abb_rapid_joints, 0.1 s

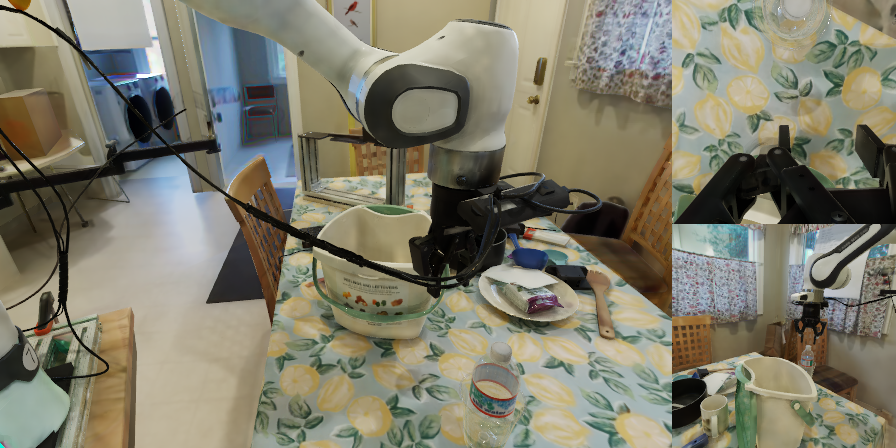R joints -12 25 -2 -104 3 129 -106, 627 -153 259, 0 3 -100, -100 -4 -1, 49. Camera 296 -517 598, 35 83 -44, 91 -41 -5
MoveAbsJ [-12.4,24.9,-1.9,-103.8,3.0,128.9,-106.3], vmax, fine, tool0;
g_MoveTo 49.0;

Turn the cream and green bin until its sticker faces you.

MoveAbsJ [-9.4,19.7,-1.0,-111.8,0.4,131.7,-105.0], vmax, fine, tool0;
